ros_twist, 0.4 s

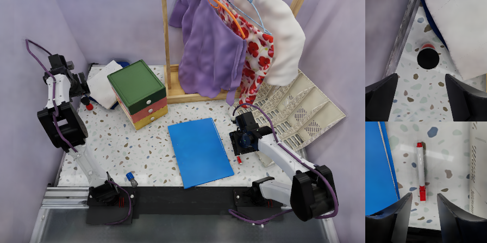R 195 -248 51, 31 4 -95, 23 -97 3, 41. L 439 504 127, 43 22 -87, 40 -92 -3, 73. Camera -167 11 968, 49 0 -87, 0 -100 0

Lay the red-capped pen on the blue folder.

right_twist: {linear: {x: 0.005, y: -0.004, z: -0.047}, angular: {x: 0.01, y: 0.02, z: -0.01}}
right_gripper: {position: 0.040}
left_twist: {linear: {x: 0.023, y: 0.004, z: -0.035}, angular: {x: -0.06, y: 0.08, z: -0.05}}
left_gripper: {position: 0.072}
